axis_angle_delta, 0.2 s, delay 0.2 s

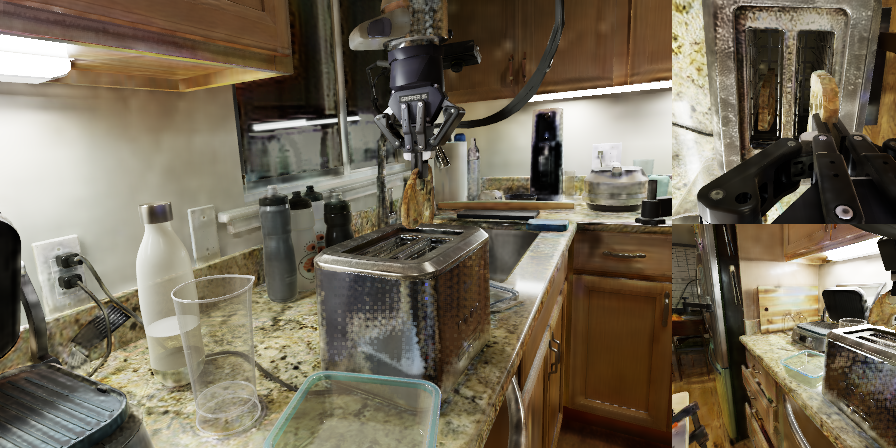R 535 -202 299, 0 0 -100, -100 7 0, 7. Camera 315 389 348, 52 -83 -19, -85 -52 -7

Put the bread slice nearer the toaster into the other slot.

position: -0.2 0.1 -4.4; rotation: 0.63 -0.05 -0.78 0.1; gripper: 0.7
